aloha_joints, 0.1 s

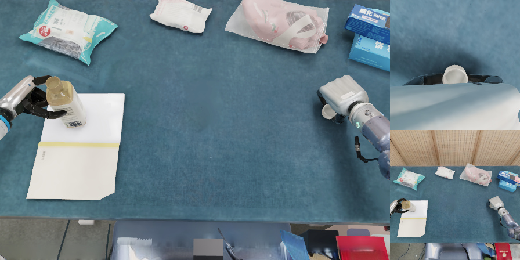R joints 43 -86 5 -62 -64 37 -25, 478 -323 13, 0 0 -100, 89 46 0, 36, tips -9 93 119, -24 124 141, -30 75 97, -42 82 78, -56 78 66. L joints -30 -79 1 -56 86 53 -61, 429 356 97, 18 -89 -42, 98 20 0, 56, tips 6 86 127, 21 133 142, 26 80 93, 40 85 77, 55 82 65. Camera 22 16 845, 42 2 -91, 4 -100 0
[-0.518, -1.385, 0.015, -0.983, 1.498, 0.929, -1.071, 0.54, 0.006, 0.086, 0.127, 0.021, 0.133, 0.142, 0.026, 0.080, 0.093, 0.040, 0.085, 0.077, 0.055, 0.082, 0.065, 0.745, -1.501, 0.081, -1.082, -1.119, 0.638, -0.428, 0.34, -0.009, 0.093, 0.119, -0.024, 0.124, 0.141, -0.030, 0.075, 0.097, -0.042, 0.082, 0.078, -0.056, 0.078, 0.066]

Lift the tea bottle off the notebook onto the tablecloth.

[-0.518, -1.385, 0.015, -0.983, 1.498, 0.929, -1.070, 0.10, 0.006, 0.085, 0.128, 0.021, 0.133, 0.142, 0.026, 0.080, 0.093, 0.040, 0.085, 0.077, 0.055, 0.082, 0.065, 0.747, -1.501, 0.082, -1.085, -1.115, 0.639, -0.435, 0.00, -0.009, 0.093, 0.120, -0.024, 0.124, 0.141, -0.030, 0.075, 0.097, -0.042, 0.082, 0.078, -0.056, 0.078, 0.066]
